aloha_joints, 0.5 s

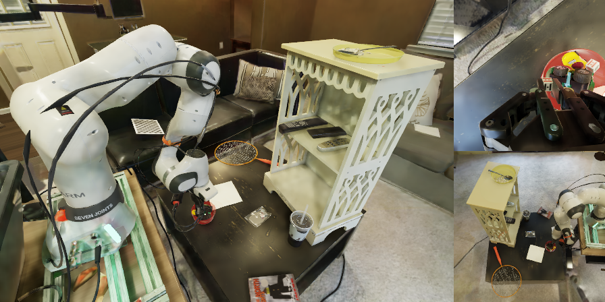R joints 18 69 4 -133 12 201 39, 312 124 82, -3 0 -100, 51 86 -2, 15. Camera 82 -498 900, 42 70 -58, 85 -52 -1
[0.307, 1.201, 0.062, -2.318, 0.205, 3.504, 0.686, 0.18]

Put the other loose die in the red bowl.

[0.315, 1.247, 0.056, -2.267, 0.203, 3.524, 0.683, 0.00]
